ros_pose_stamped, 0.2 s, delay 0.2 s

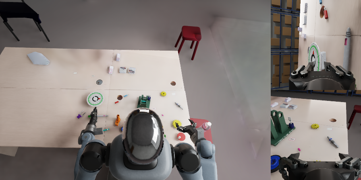R 300 -327 132, 78 21 -59, 25 -97 0, 103. L 412 346 63, 94 3 -35, -35 -5 -93, 28. Camera -116 27 1247, 52 0 -85, 2 -100 1
right_pose: {position: {x: 0.3001, y: -0.3272, z: 0.1323}, orientation: {x: -0.883, y: -0.112, z: -0.451, w: 0.060}}
right_gripper: {position: 0.1032}
left_pose: {position: {x: 0.4119, y: 0.3459, z: 0.0634}, orientation: {x: -0.602, y: 0.560, z: -0.405, w: 0.399}}
left_gripper: {position: 0.0279}

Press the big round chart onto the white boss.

left_pose: {position: {x: 0.4156, y: 0.3406, z: 0.0584}, orientation: {x: -0.590, y: 0.567, z: -0.400, w: 0.412}}
left_gripper: {position: 0.0268}
